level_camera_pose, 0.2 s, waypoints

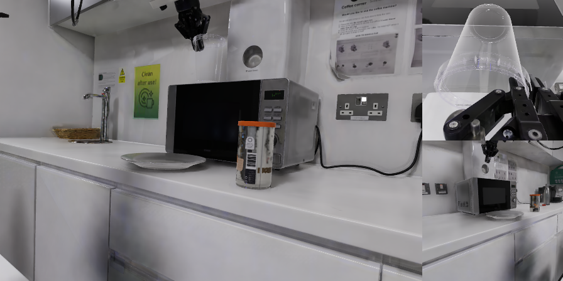R -54 -253 877, 29 87 40, -81 0 59, 11. Camera 119, 0 5 100, 100 -5 0
R487437469529587540419500559011

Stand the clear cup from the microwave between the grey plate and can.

R486431469529586541419500558000
